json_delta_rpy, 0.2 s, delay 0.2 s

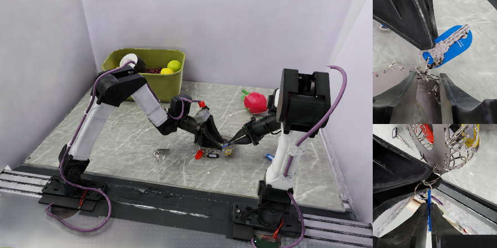R 231 -183 92, 8 73 -67, -51 -55 -66, 4. L 237 -148 72, -32 -94 -9, -93 33 -16, 23. Camera -452 -143 705, 77 14 -62, 17 -98 0

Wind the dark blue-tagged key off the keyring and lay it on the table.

{"right": {"position": {"x": -0.3, "y": -0.9, "z": -1.5}, "rotation": {"roll": 0.7, "pitch": -4.8, "yaw": 5.9}, "grip": 0.00}, "left": {"grip": 0.14}}
